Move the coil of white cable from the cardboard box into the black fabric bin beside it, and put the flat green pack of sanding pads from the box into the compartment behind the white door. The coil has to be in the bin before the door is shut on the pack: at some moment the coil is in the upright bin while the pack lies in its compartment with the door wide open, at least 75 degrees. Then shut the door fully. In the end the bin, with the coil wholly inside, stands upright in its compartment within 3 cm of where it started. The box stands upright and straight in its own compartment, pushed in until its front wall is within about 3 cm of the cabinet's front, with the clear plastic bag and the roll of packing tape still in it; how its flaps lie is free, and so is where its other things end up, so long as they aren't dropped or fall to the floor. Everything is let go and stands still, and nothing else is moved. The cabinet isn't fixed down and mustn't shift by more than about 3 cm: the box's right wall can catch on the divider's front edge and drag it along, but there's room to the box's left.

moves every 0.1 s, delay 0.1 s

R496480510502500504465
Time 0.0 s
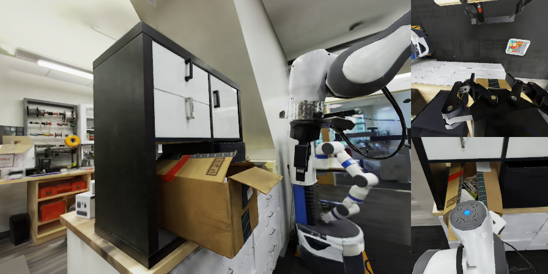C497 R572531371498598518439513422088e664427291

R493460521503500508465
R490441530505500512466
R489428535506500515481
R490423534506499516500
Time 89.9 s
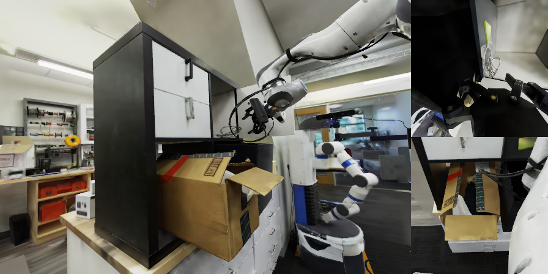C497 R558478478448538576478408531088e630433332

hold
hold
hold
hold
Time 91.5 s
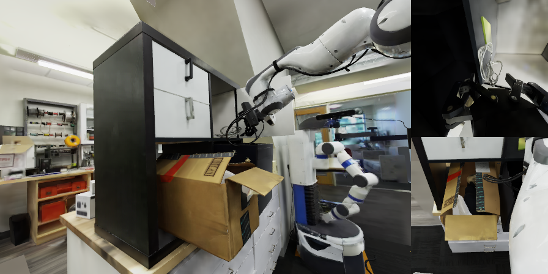C497 R550481487447539575479408533088e624439340

R490504523
R490504522
R490504521
R490504521
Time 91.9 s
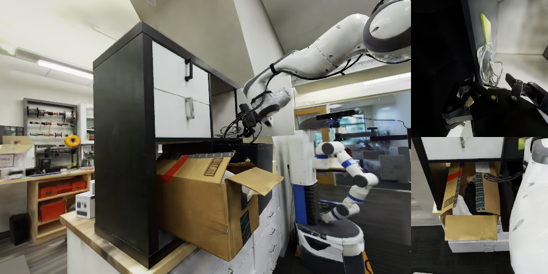C497 R548482490447539575479408532088e622441343

R489505522
R490505521
R491504519
R492503516
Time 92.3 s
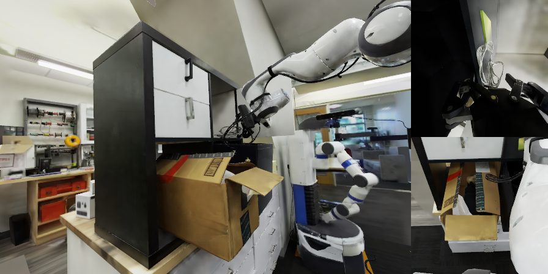C497 R547483492447539575479408533088e621443345

R492502514502500500460
R493501513502500500460
R493501513502501500460
R494501512502501500460
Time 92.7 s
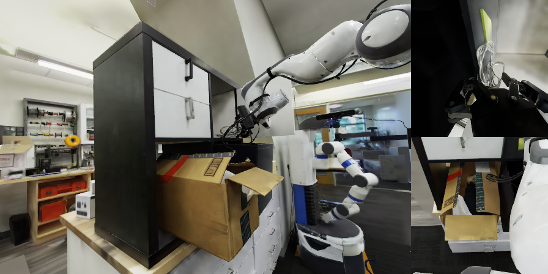C497 R546483494447539575479408532064e620444346

R494499509501501500460
R496498506501501500460
R498499502500500500460
R500499500500500500460
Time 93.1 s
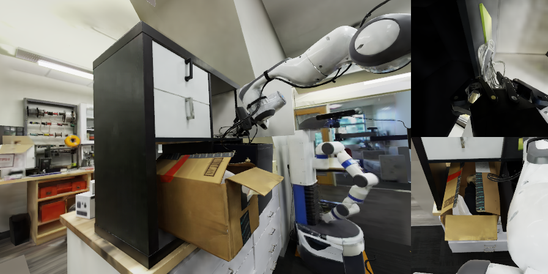C497 R545484496448538576479407531044e617446348

R502498499500500500460
R503498499
R503498499
R503498499
R503498499
R503499499
R503499498
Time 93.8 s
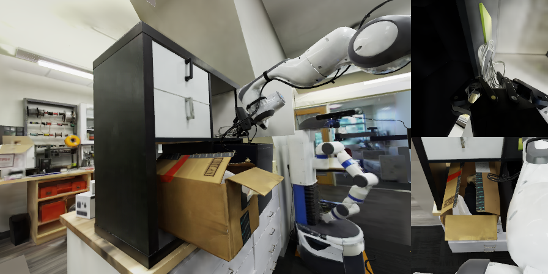C497 R544484497448538576479407531044e617446348

R502499498
R502499498
R501499498
R501499497
R500499497
R500499497
R500499497
R500499497
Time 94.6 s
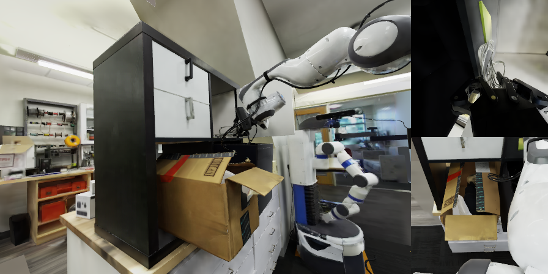C497 R545484497448538576479407531044e617446348

R500499497
R501500497
R501501498
hold
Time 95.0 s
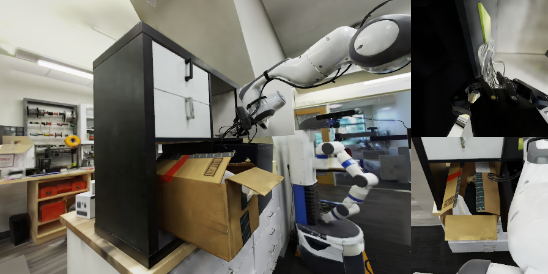C497 R545483496447538576479407531044e618446348

hold
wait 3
R506496495499498499490
R512492490498497498490
R518489484496495497490
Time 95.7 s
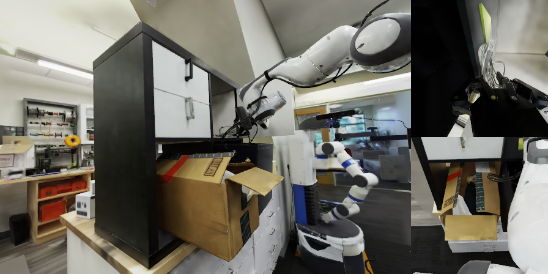C497 R545483496448538576478408531044e618445347

R522486480494494497490
R528485473491493496490
R531485467490493495490
R533487462488494494490
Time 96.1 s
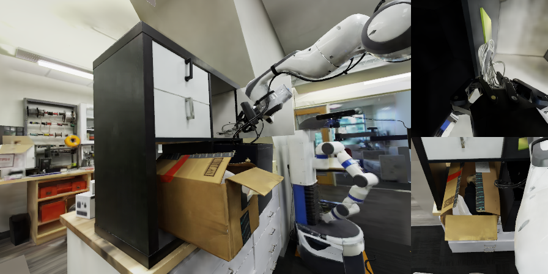C497 R552479492445543572472410533044e624440342

R533488458488494494490
R529492459487495493490
R527495461486495492490
R522499466485496490490
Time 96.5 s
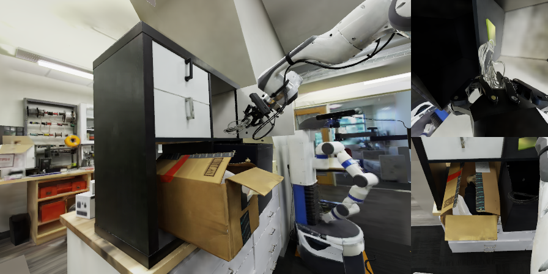C497 R561474482445554563462416539044e632433333

R519501470484498489490
R513507477484499488490
R508511483484500488490
R498521493483500486490
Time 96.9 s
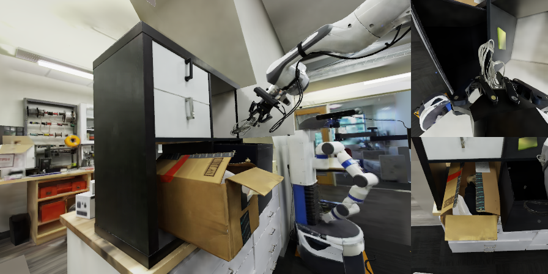C497 R567475472450569552451428549044e638430328

R491528504482501483490
R484535514482502482490
R479541525483503481490
R479538530487504484490
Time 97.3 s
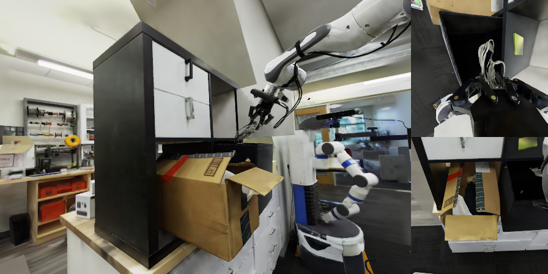C497 R568481466458583537441444558044e637430330

R481542531490504485490
R484544529491503486490
R488543524492503487490
R492544522493503488490
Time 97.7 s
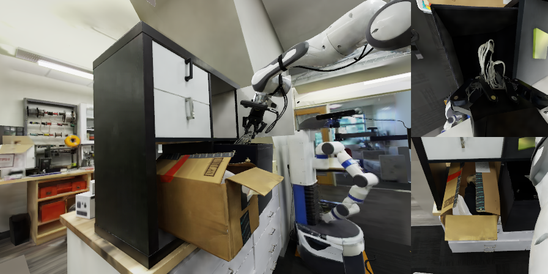C497 R561495470471592524434462565043e626439342

R494545520495503490490
R496546518495503491490
R496547516496503491490
R496548514496503492490
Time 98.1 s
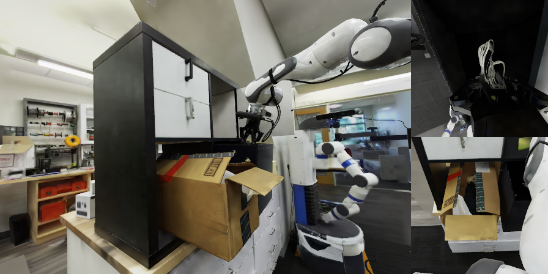C497 R560507472477595519432470567043e620444348

R495548514496503492490
R495549514496502492490
R494549514496502492490
R494549515496502492490
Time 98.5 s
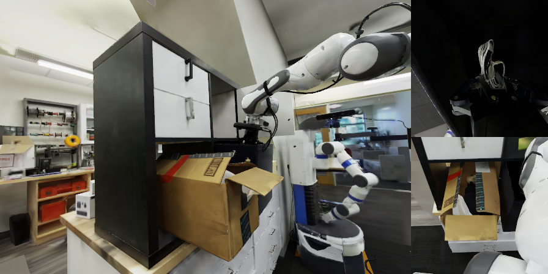C497 R559522473482597514431477568043e617450352

R494549514496503493490
R495546514497503493490
R496541513497502494490
R496531512498502495490
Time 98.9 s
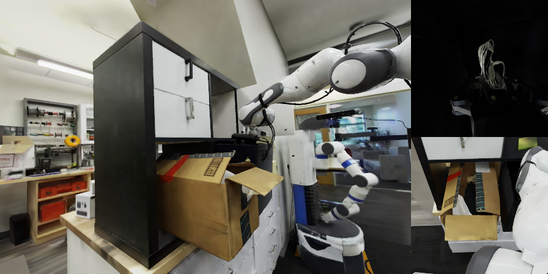C497 R558537474487599509430484570043e613457357

R497525512499502496490
R498520511500502496490
R498518510500502497490
R497514509500502497490
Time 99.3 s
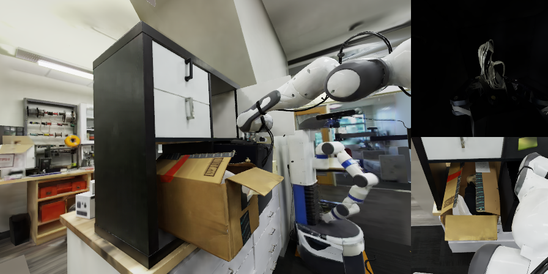C497 R558544475489599508430487570043e612461359

R497513510501502497490
R497513510501502498490
R497514511502502498490
R497515511502502498490
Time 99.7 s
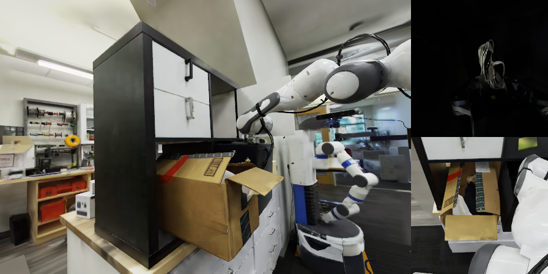C497 R558547474490599507429488570043e611462360

R498516510501502498490
R498515509501502498490
R498512509501502498490
R498509509501502498490
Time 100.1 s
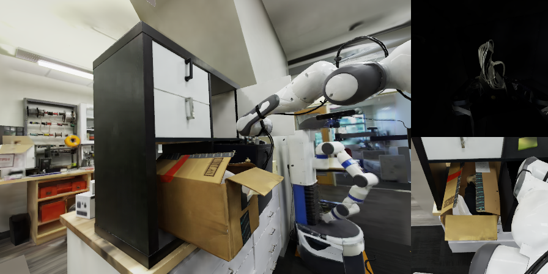C497 R558549475490599507429488570043e611463361

R498507509501502498490
R498506509501502498490
R498506509501502498490
R498506508
